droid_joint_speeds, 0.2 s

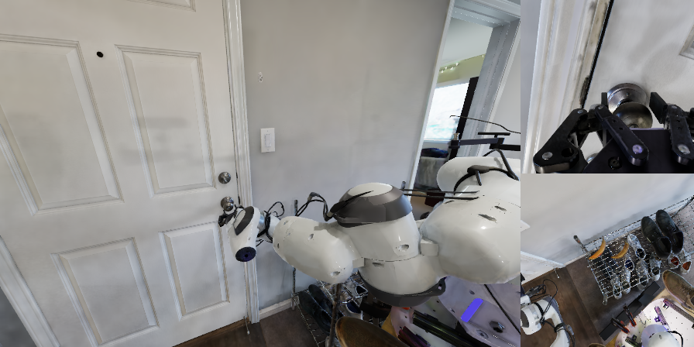R joints -101 -99 105 -80 -46 160 129, 782 316 114, 96 -27 1, 26 92 -29, 56. Camera 52 611 516, 80 -54 -27, -57 -82 -4

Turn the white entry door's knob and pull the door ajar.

[-0.02, 0.01, 0.05, 0.03, -0.05, -0.05, 0.01, 0.81]
